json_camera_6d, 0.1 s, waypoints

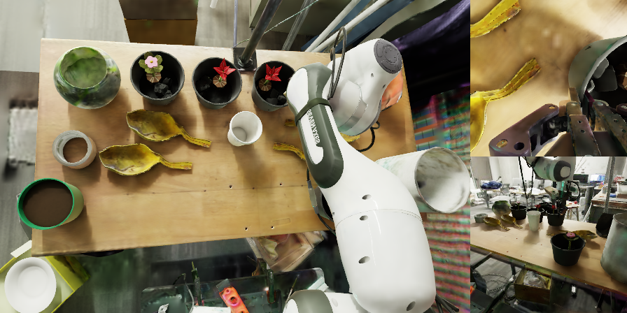R 168 -163 838, -32 5 95, -67 -72 -19, 4. Camera 842, 21 -16 -97
{"arm": {"position": [0.168, -0.163, 0.838], "rotation": [-0.668, 0.696, -0.264, -0.673, -0.716, -0.186], "gripper": 0.004}}

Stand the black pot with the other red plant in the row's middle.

{"arm": {"position": [0.159, -0.163, 0.848], "rotation": [-0.665, 0.701, -0.259, -0.675, -0.712, -0.194], "gripper": 0.000}}
